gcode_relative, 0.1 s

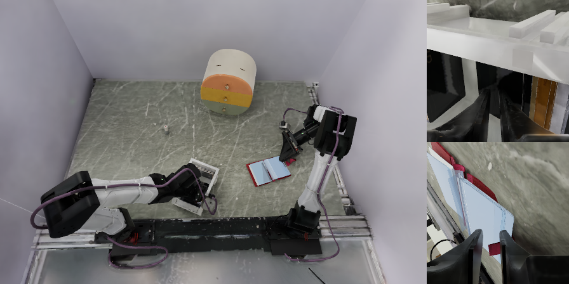R 291 -312 21, -25 76 -61, 18 -58 -80, 19. L 167 57 32, 27 -54 -80, -79 35 -50, 7. Camera -175 35 938, 51 -5 -86, -3 -100 4

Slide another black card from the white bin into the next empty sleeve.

T1 G91 G1 X0.0 Y0.0 Z0.0 A0.0 B0.0 C0.0 S19.5
T2 G91 G1 X-0.4 Y-0.1 Z1.0 A0.0 B0.1 C-0.2 S8.4
